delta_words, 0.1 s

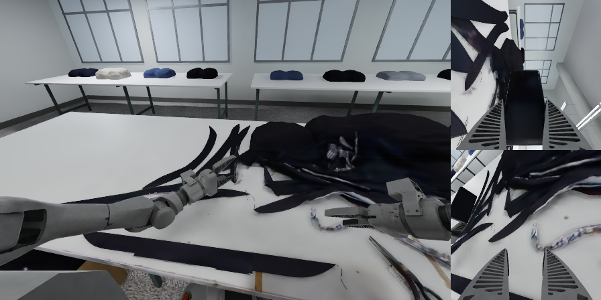R 347 493 380, -42 72 56, 84 54 -6, 70. L 21 458 619, 72 0 69, 0 -100 0, 78. Base. Camera 593, -1 52 85, 100 2 0

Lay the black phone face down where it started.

R left 20 up 1 away 18 tipaway 1 cw 2 tipleft 4 open 5 L tipaway 0 close 12 B500500500
